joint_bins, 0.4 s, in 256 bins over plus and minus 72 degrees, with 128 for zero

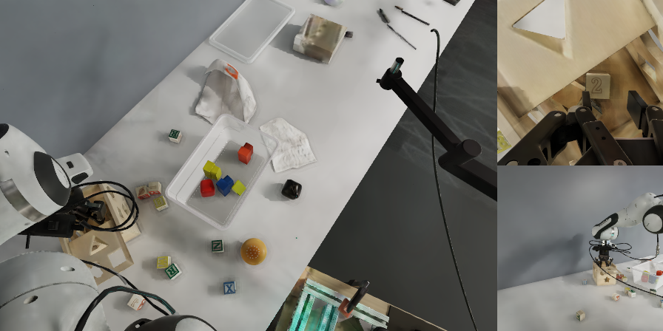R joints 9 42 -32 -79 28 104 42, 666 -134 93, -14 16 -98, 93 37 -7, 41. Camera 228 -170 845, 16 -34 -93, -91 -42 0

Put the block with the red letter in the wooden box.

138 108 125 112 114 131 116 181
